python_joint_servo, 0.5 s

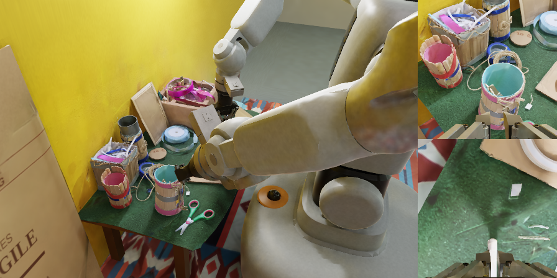R joints 34 51 -104 104 10 -24 -48, 414 -195 48, 6 -7 -100, 80 59 1, 7. L joints 70 29 -4 -134 -92 5 1, 384 228 228, 53 -42 -74, -62 -78 0, 15. Camera 136 758 789, 26 -74 -62, -95 -33 0
right.servo_j([0.591, 0.896, -1.817, 1.820, 0.183, -0.414, -0.843])
right.gripper.move(0.007)
left.servo_j([1.217, 0.509, -0.072, -2.337, -1.599, 0.086, 0.012])
left.gripper.move(0.015)

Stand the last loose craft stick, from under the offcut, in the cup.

right.servo_j([0.543, 0.954, -1.654, 1.762, 0.343, -0.451, -0.867])
right.gripper.move(0.004)
